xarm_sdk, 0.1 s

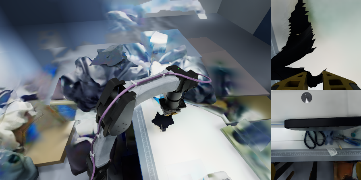R 272 -201 321, 47 1 -88, -1 -100 -2, 93. L 355 326 153, 8 4 -100, 100 -2 8, 13. Camera 135 -2 701, 11 67 -73, 99 -17 0
right.set_servo_cartesian([272.4, -201.4, 321.2, -178.7, -28.0, -1.1])
right.set_gripper_position(850)
left.set_servo_cartesian([355.3, 325.6, 152.9, 175.5, -2.2, 89.2])
left.set_gripper_position(117)

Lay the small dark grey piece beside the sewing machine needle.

right.set_servo_cartesian([272.3, -201.4, 321.3, -178.7, -28.0, -1.1])
left.set_servo_cartesian([366.1, 299.2, 130.6, 176.4, -1.8, 90.4])
left.set_gripper_position(0)
